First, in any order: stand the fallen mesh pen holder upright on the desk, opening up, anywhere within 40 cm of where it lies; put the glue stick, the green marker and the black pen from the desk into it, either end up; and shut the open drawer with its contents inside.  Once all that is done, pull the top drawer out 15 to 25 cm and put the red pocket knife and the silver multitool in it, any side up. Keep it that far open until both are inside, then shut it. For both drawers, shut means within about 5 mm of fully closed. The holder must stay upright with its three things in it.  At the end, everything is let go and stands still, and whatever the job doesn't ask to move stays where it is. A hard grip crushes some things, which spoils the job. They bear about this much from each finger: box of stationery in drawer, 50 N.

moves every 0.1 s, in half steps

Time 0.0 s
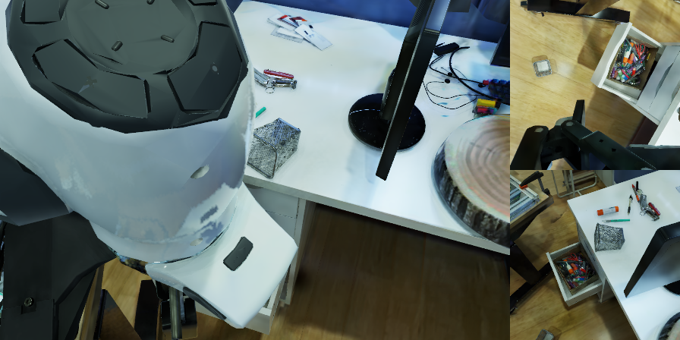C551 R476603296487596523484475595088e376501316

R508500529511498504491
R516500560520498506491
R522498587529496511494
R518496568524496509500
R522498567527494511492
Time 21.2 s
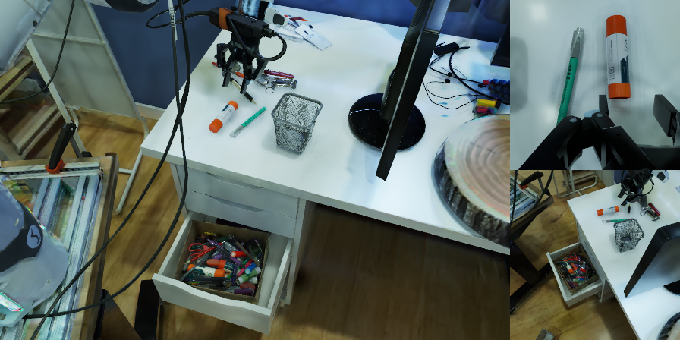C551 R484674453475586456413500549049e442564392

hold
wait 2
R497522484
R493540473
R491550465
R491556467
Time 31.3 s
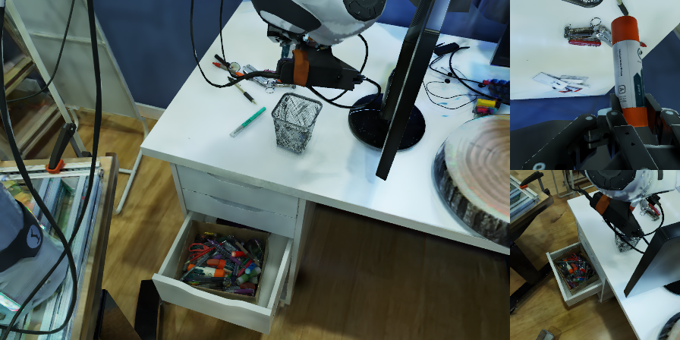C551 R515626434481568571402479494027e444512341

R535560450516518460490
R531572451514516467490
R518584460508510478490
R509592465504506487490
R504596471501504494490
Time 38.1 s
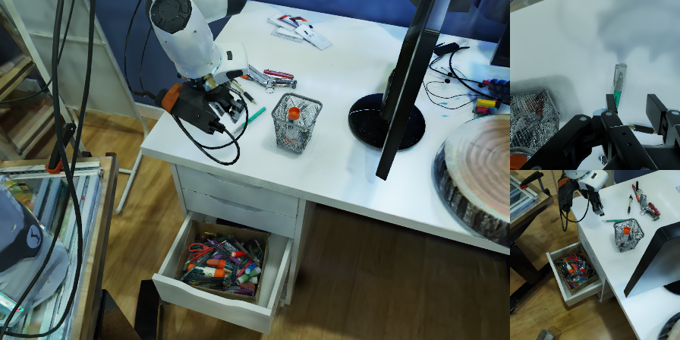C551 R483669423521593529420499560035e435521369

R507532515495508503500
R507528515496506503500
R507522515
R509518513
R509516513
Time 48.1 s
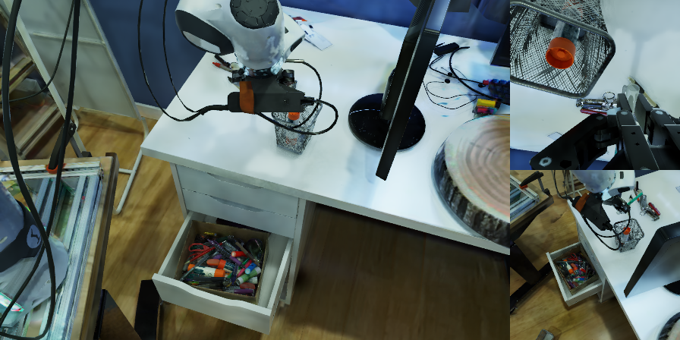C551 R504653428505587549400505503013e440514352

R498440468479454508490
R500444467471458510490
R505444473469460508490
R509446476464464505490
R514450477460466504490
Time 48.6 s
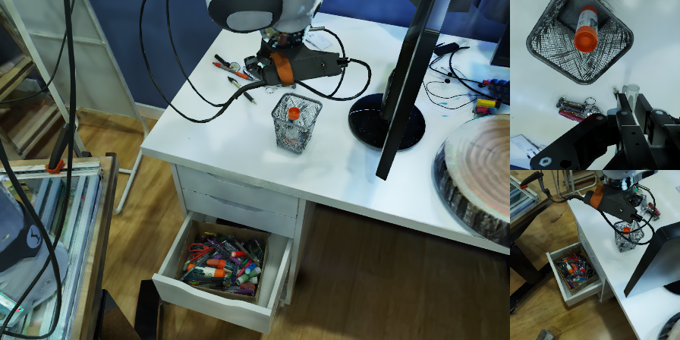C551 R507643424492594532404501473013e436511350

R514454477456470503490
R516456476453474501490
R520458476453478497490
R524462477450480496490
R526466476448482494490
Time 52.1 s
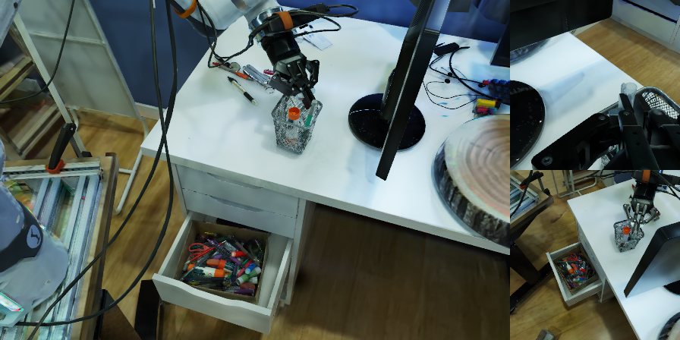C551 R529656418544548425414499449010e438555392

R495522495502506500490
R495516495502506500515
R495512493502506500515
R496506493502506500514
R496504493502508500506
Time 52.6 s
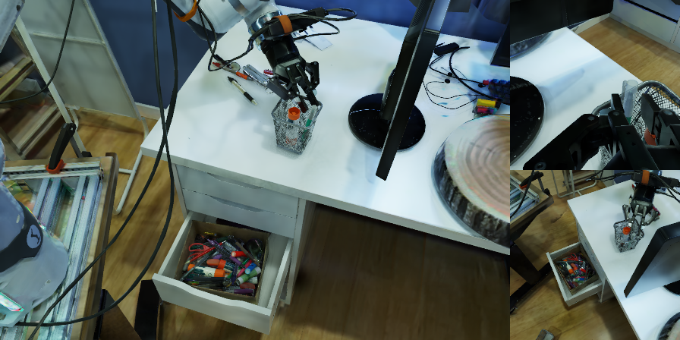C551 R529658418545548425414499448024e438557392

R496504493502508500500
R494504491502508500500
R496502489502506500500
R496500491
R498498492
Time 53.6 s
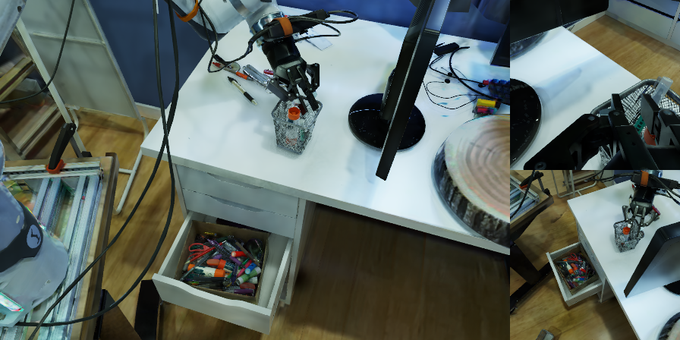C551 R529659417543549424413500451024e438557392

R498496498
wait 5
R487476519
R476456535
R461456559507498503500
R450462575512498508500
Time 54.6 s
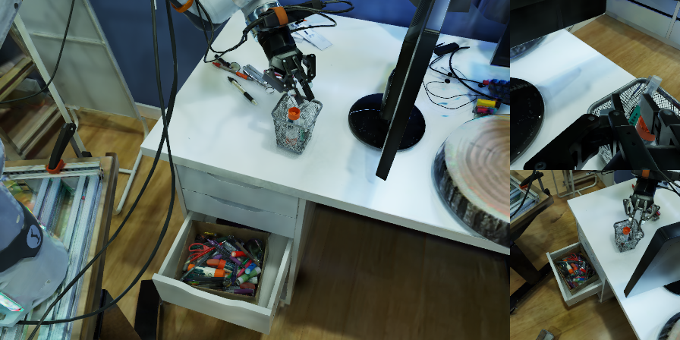C551 R526655420542550424413500451024e437555392

R447476574514498509500
R447492572515496513500
R447506570517496515500
R447514570518496517500
R447522574520494516505
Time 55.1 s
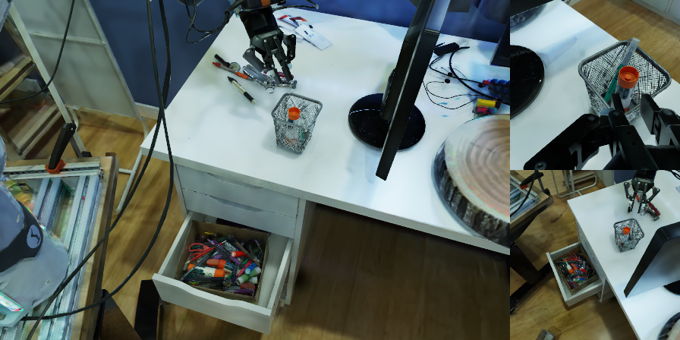C551 R514652435539562431413500451025e434552392

R450528577522494516505
R453534579524492516500
R453538581525492515500
R453542581525492515500
R454542578525494515500
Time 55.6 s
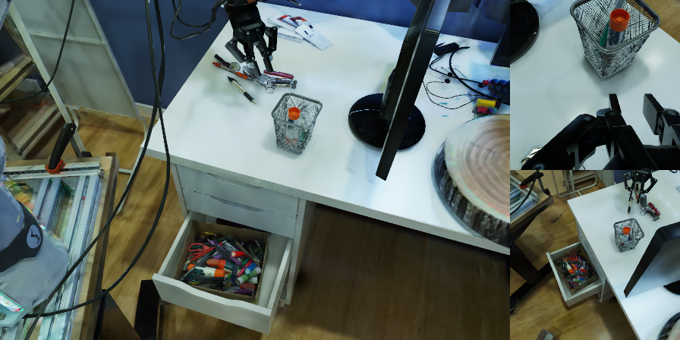C551 R502657449534574441414499449029e433551393

R454544578525494515500
R455546580525494515500
R457548580525494515500
R457552582527496515500
R457554582527496515500
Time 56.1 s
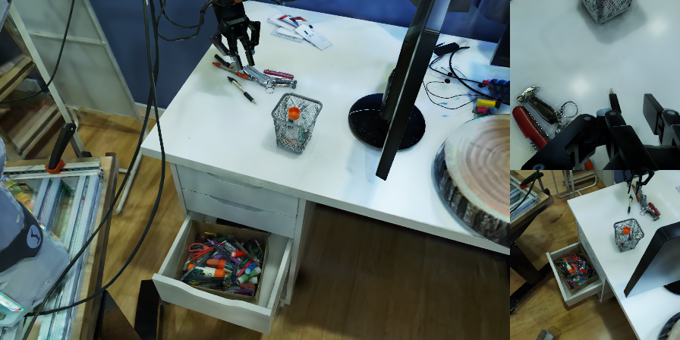C551 R491662462528584454416498446029e432552393

R462554577525496513500
R475548560518498509500
R482544553516498507500
R485542550516498507500
R487540547516498507500
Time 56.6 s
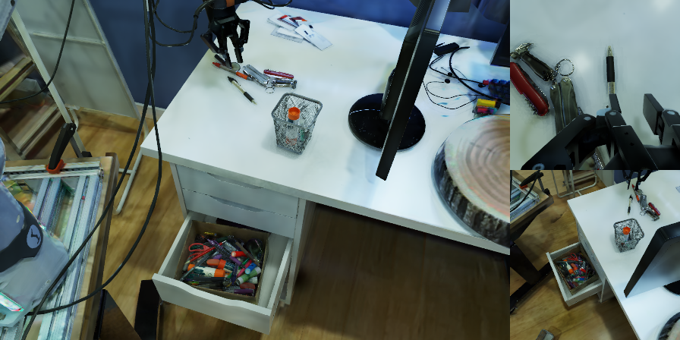C551 R484666471523590463416499445029e432554394

R490538543516498507500
R493536538513498505500
R496534533511498504500
R498532531509498504500
R498532529509498504500
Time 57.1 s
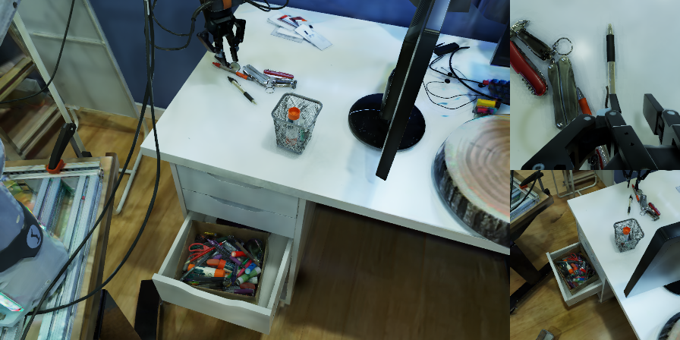C551 R481669475520592467417499445029e432555395

R498532529509498504500
R500532529509498504500
R503528524509498502500
R506526519506498501500
R509524516
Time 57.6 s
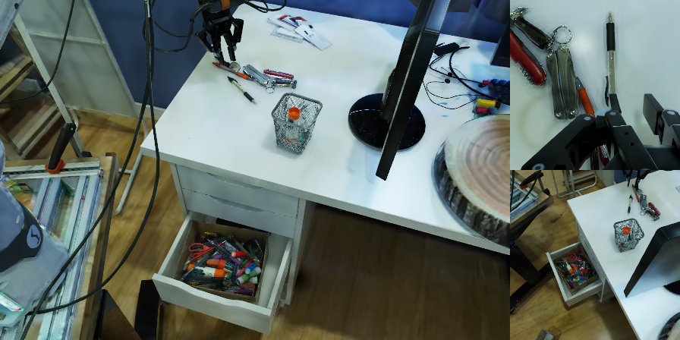C551 R479670477519593469417499445029e432556395

R509524515
R509524515
R509524515
R508522511
R507516507
R507508505
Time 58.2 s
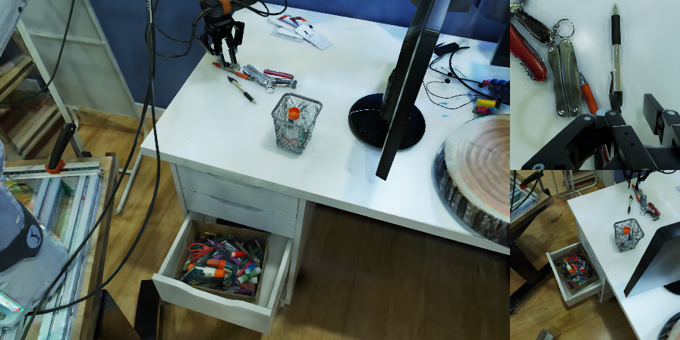C551 R480673479519594471417500445029e432558395

R505500503
R502496502
R502494500
R501496496
R499498496
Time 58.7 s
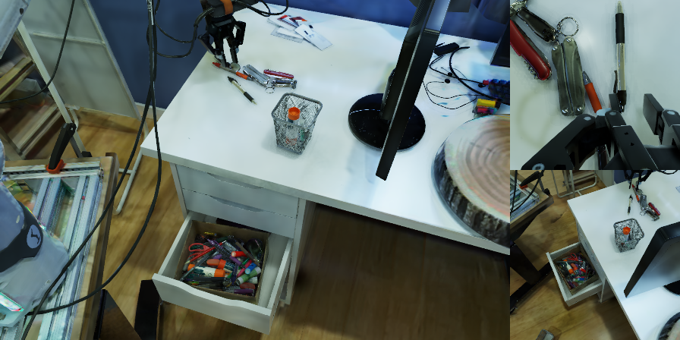C551 R481673479519594472417500444029e433559395

R499498496
R497498496
R497498496
R497498496
R497498496
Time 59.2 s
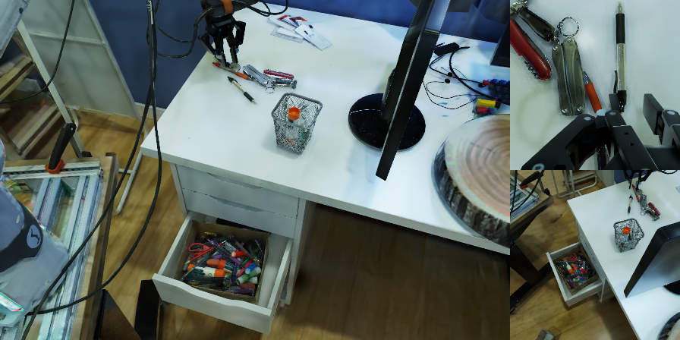C551 R481673479519594472417500444029e432559396

R499498496
R499498496
R499498496
R499498496
R497498496
R497498496
R505524485
R513552475500498500500
R514550477
R517558482
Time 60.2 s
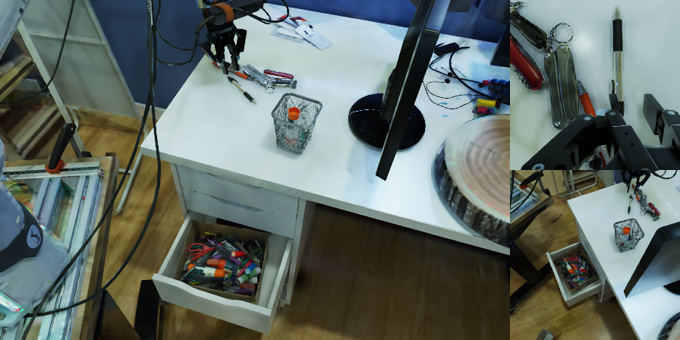C551 R481677476519593470417499444029e433559396

R516560489
R515556495
R514554497
R513542504
R511534506
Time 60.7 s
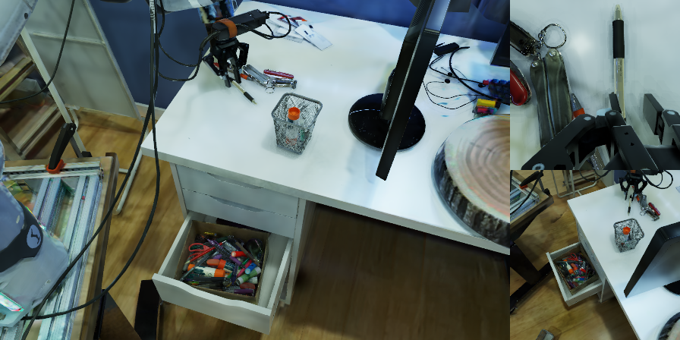C551 R483685473519593470417499444029e434562396

R510522510
R511516512
R511516512504498499470
R511516512504498499470
R508518511504498499474
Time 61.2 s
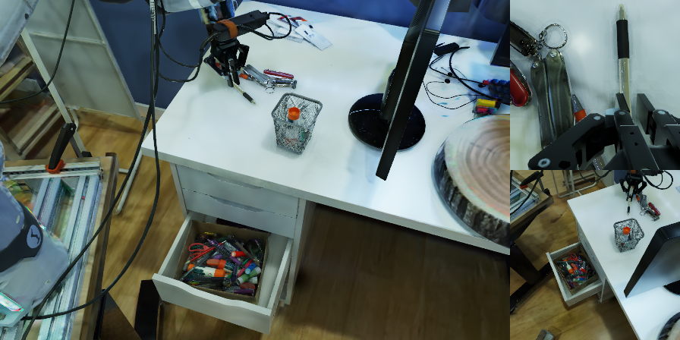C551 R483685473519594470417499444013e434562396

R508518511504498499484
R506518509502498500490
R506518509502498500490
R506518509502498500490
R506518509
R506518509
R506518509
R506518509
R506504509
R506488509
R506458509
R506430509
R505402505
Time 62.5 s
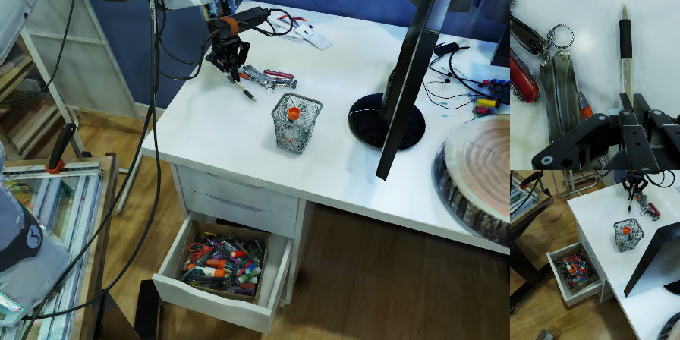C551 R484682475520594472418500443010e434561395

R500384500
R494408491
R489438484
R486468480
R485486478
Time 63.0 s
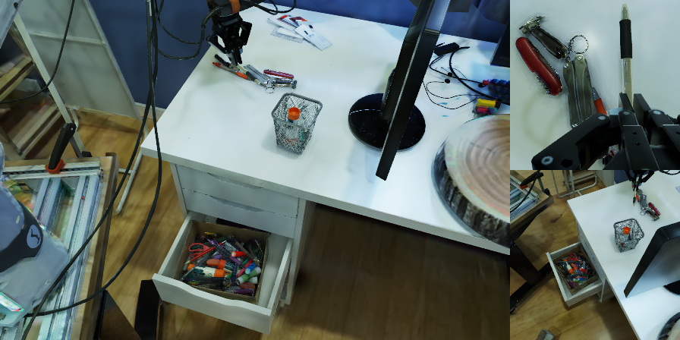C551 R486670476521594473418502443010e433554394

R486490480
R489488484
R491484487
R495484493
R497488496
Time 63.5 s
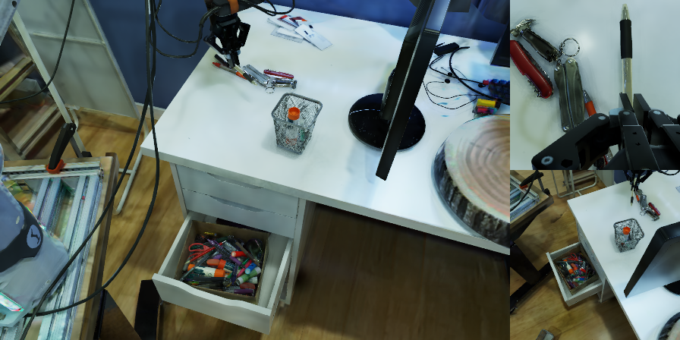C551 R484669474519594471418499443010e434553393

R500494498
hold
R502504500
R502506502
R505504503
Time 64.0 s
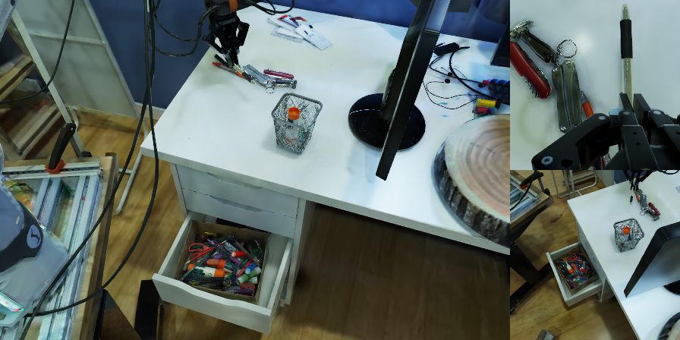C551 R484669473519594471418499443010e434551392

R505502503
R505502503
R503502504
R503504504
R501504504
R501504504
R501504504
R501504504
R501504504
R501504504
R501502504
R501502506
R501502506
R501500506
R497476484509502515490
R490452461516506527490
R485428436521508543490
R478406413524510550490
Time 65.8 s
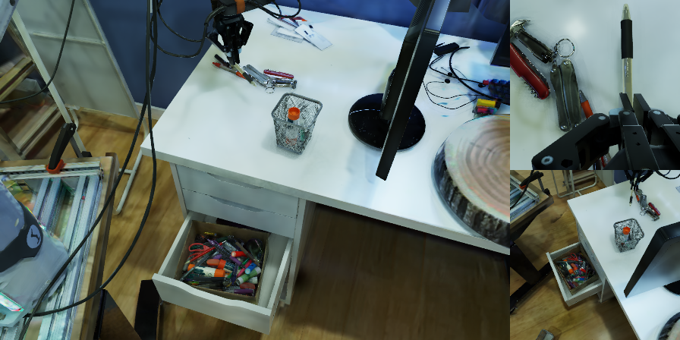C551 R484665472508597477417494445010e438547387

R472394402526510550490
R463392395530510547490
R454396393533510542490
R450398392535512540490
R449400390538514535490
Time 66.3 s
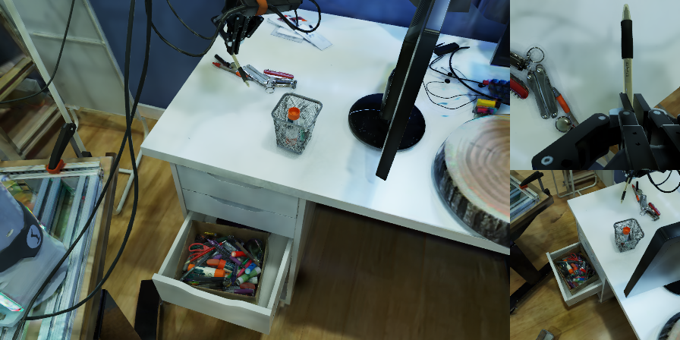C551 R483648458478598498416480449010e444527368

R451400389539516531490
R453400389540518525490
R455400389541520520490
R462406393542524516490
R471412398543526510490
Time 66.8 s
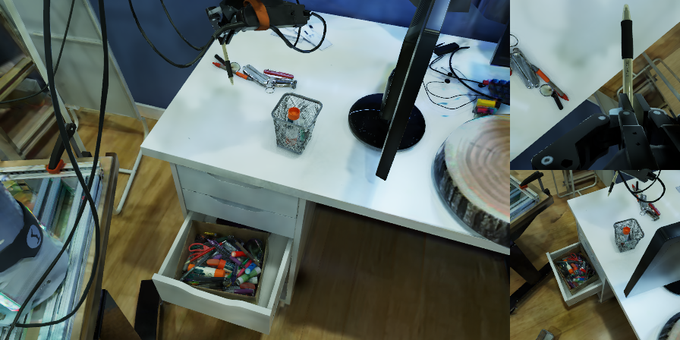C551 R480630444462588528414478454010e438512349

R505436422542530504490
R534460446538534498490
R558484472536534495490
R572498492534532495490
R561504500528526496490
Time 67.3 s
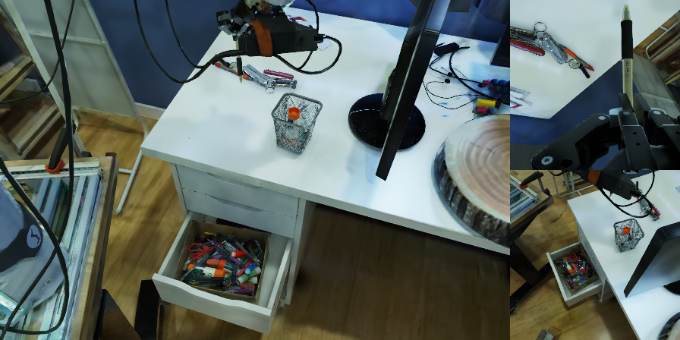C551 R488624437469579553407486467010e431506341

R569508509525526495490
R576510513525528495490
R573508516524526495490
R579508519523528493490
R588506523525532493490
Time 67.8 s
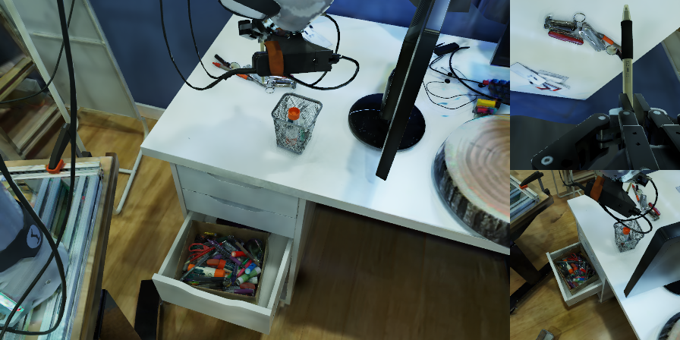C551 R503626439483571569402493483010e438509340

R580506523523530491490
R579520517521528492490
R580536511519528492490
R560532506515522493490
R540548496509514496490
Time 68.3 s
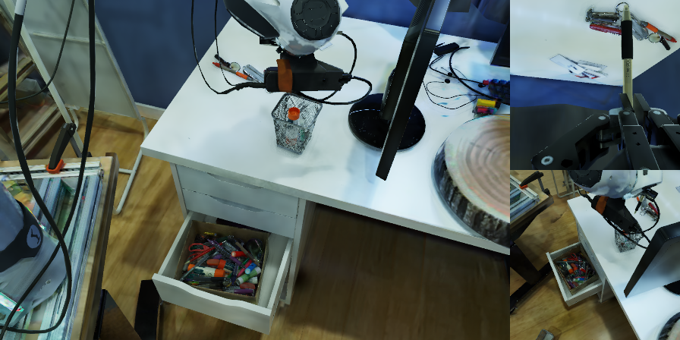C551 R516630441498563577400499499010e445514341

R520560488505508497490
R511574482504504497490
R508580478
R506566480
R509558482
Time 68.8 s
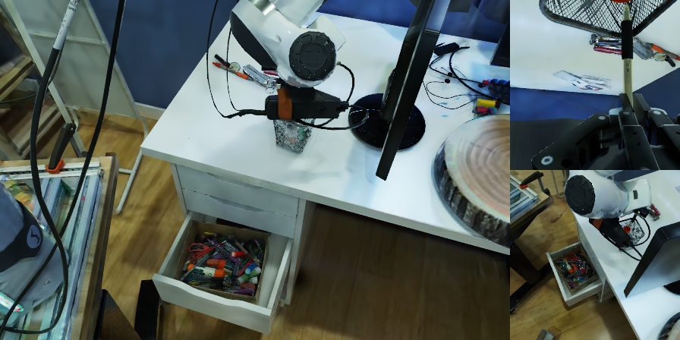C551 R517644437499563578400499500010e453520341

R509548486
R510542488
R510536488
R510530488
R508520490
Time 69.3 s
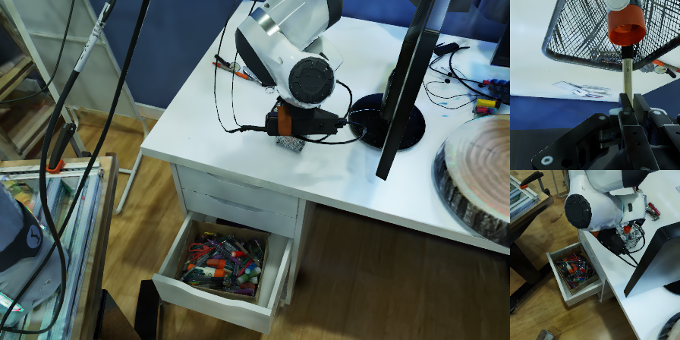C551 R517652435499562578400499500010e457524340

R509516492
R509516492
R508516490
R506518491
R506518489
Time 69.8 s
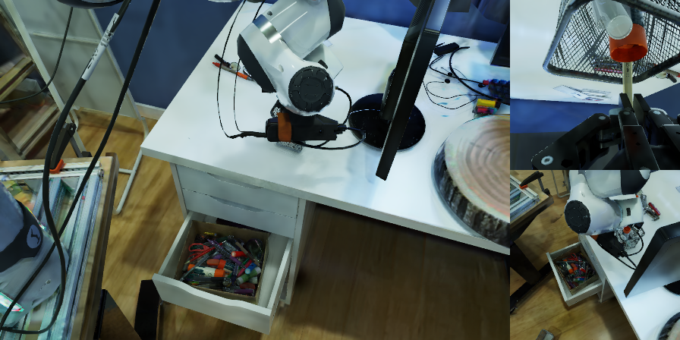C551 R517654434499562578400499500010e459525340

R506514491502504498515
R509508492502504498515
R509502494502504498514
R507500495502504498506
R507498495
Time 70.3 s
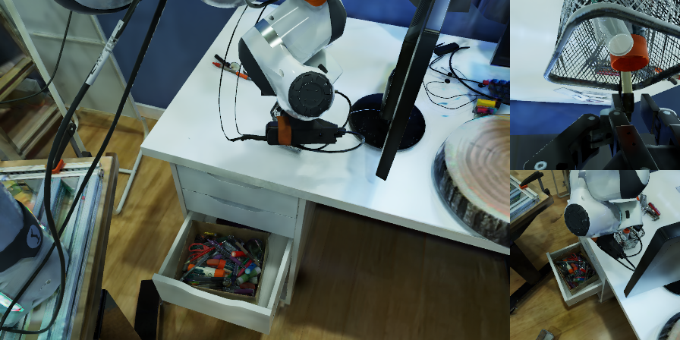C551 R517656434499562579400499500024e460527340

R505500495
R505500495
R501500496
hold
hold
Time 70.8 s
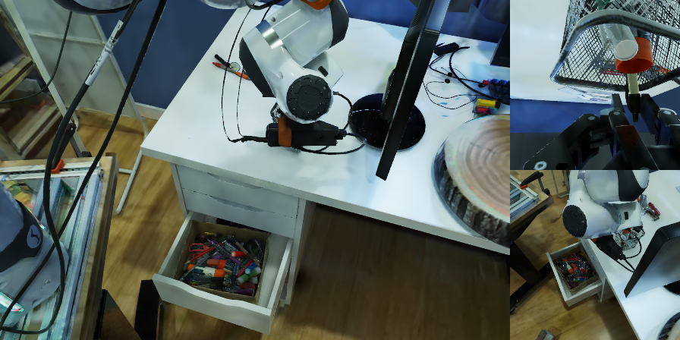C551 R518656433501561579400500502024e460527340

hold
hold
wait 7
R498474478
R498448458
R487442433499506506500
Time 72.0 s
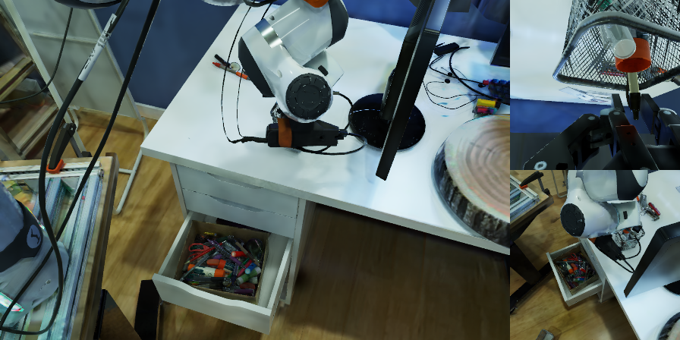C551 R518654431502562578400501502024e458525339

R475440415500510512500
R463450407502512518500
R455462405502516522495
R450470404505518524495
R447474407505518524500
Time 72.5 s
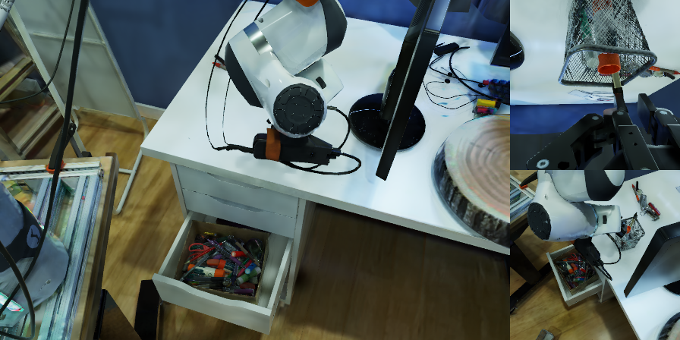C551 R514649414504563578401492512019e450515334

R458476431504514518500
R460476433504514520500
R460474433504516520500
R456474423504518522500
R463476438504514518500
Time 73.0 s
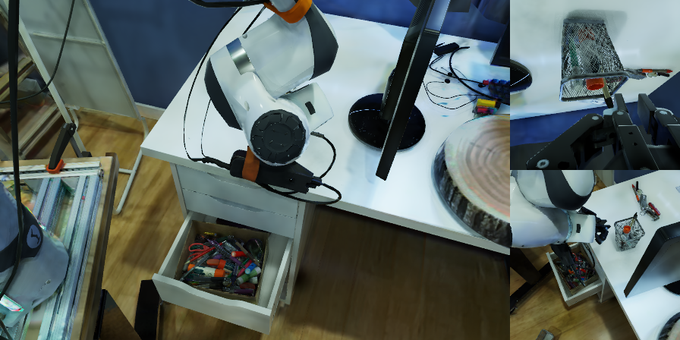C551 R508647400506563577404482522019e443510330

R462484434504516520494
R460492433504518522494
R456498423505520524495
R466498442504516520500
R466510444504516520500
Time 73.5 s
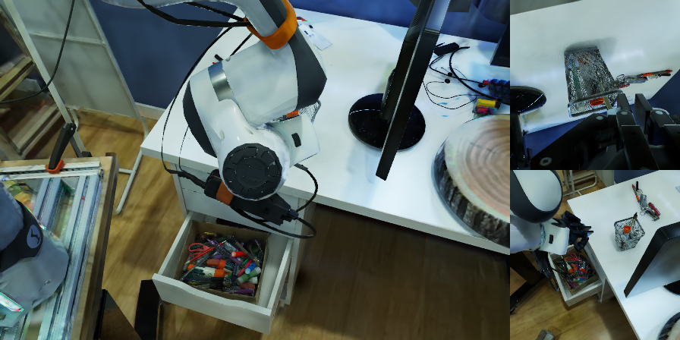C551 R503648387508564576410472533013e438507327

R467522445504518522500
R464536440505520525500
R473528454506516521500
R478540460506516519500
R481554465506518521500
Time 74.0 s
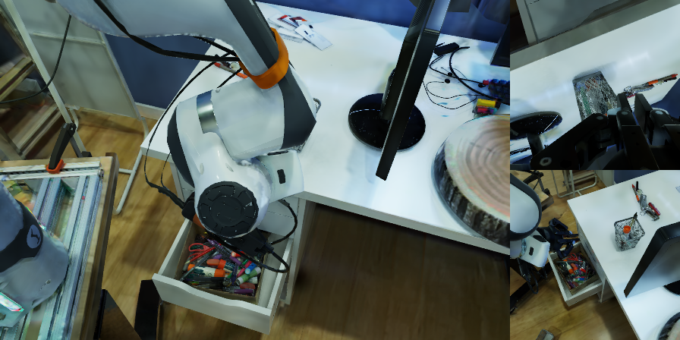C551 R497655376510565575417464542013e439507324

R480570463507520523500
R485560474506516519500
R486568470506516519500
R488572470506516519500
R491582463506518519500
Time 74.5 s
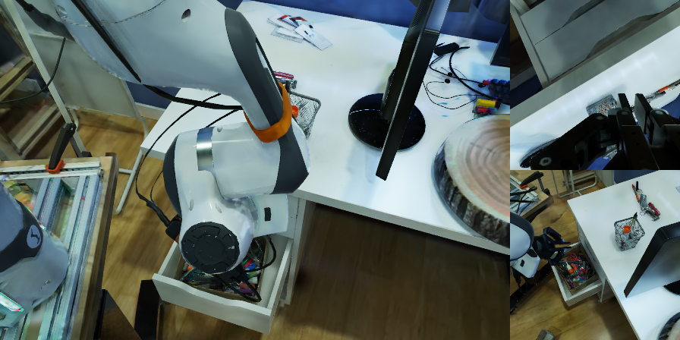C551 R492665369510566575427453551013e447512321

R498568472505514513500
R498572470505516513495
R498578468503516516495
R495586462504518518500
R498572472503514514500
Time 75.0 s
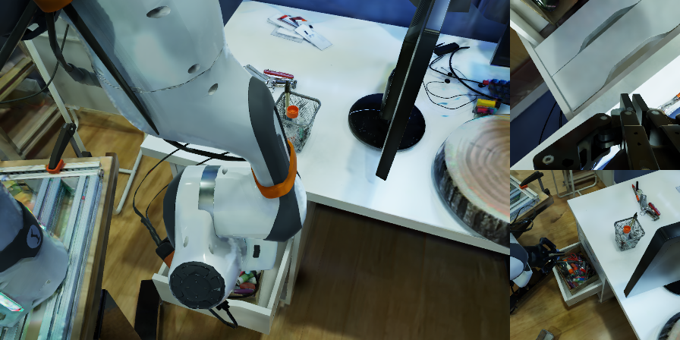C551 R489677361511567574438446558007e455520317

R496578470503514514500
R495582466503516516500
R492590461504518518500
R496576470503514514500
R494580469503516516500
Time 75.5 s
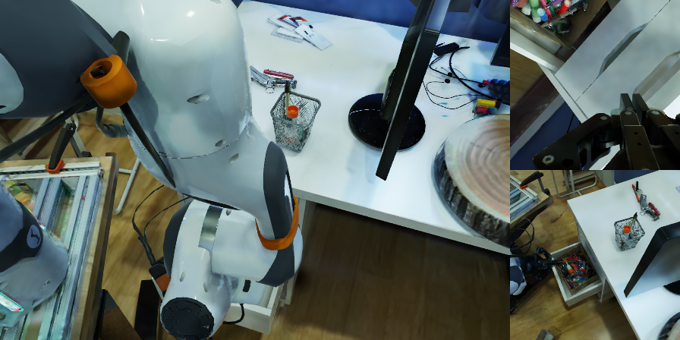C551 R486689354512568573449441563007e463529312

R494582469504518518500
R491590463504520520500
R493574473505516515500
R493578473505518517500
R492582471505520517500
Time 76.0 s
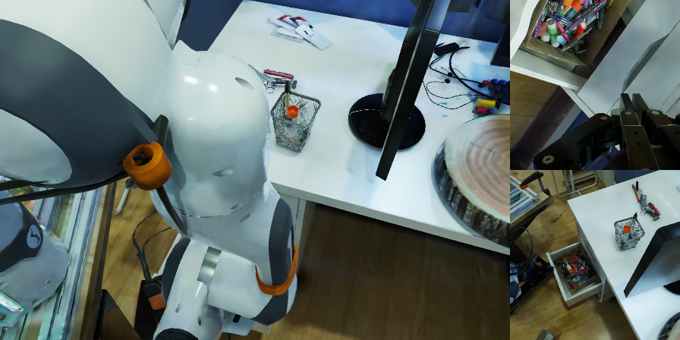C551 R482701346512569571461438568007e469540307

R491590467506522519500
R493574477505518517500
R491578475507520517495
R491582473508520519495
R488590470508522521500
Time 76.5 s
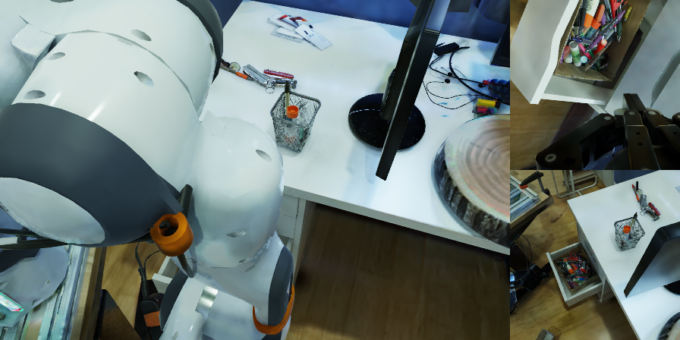C551 R480714339513572569475435572002e473551303

R492574479507518517500
R488576480509518516500
R487580478510520518500
R484588473510522520498
R488574482509518516498
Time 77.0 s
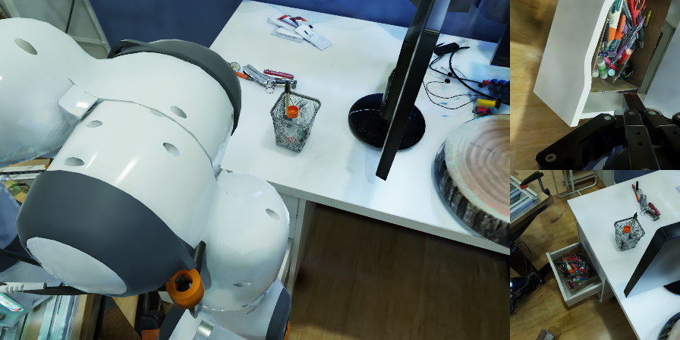C551 R477726331513573567489434574002e476562300

R487582488509520516490
R487588495510520518498
R487600495511524522498
R490584500510520518500
R495590513510520518500
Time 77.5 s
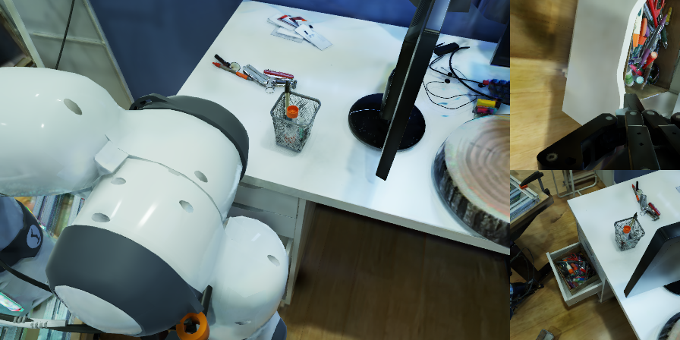C551 R475738327513574566503434575000e477574297

R499594527508522521500
R505600534508524521500
R503586534507520517500
R504582540505518517500
R502574542505516515500
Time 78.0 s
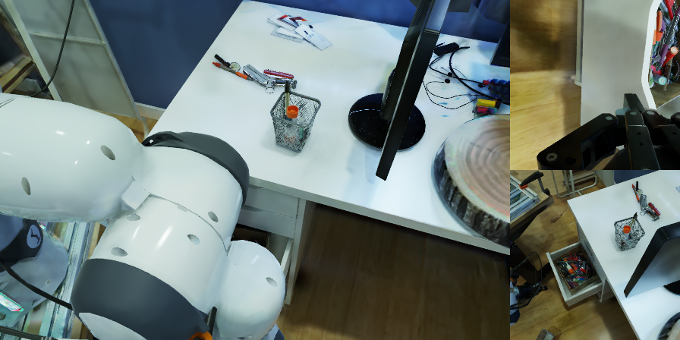C551 R475751329514574566518433572000e477587297

R504568542503514516500
R504560540503512514500
R501554536503510514500
R498546533502510512500
R498542531502510510500
